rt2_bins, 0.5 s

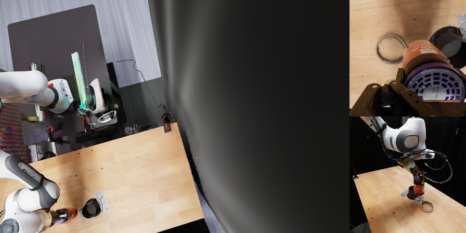R 637 35 180, 15 -3 -99, 3 100 -2, 72. Camera 452 654 1256, -18 4 -98, 21 98 0

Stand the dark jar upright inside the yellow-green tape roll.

0 139 86 96 128 122 127 164
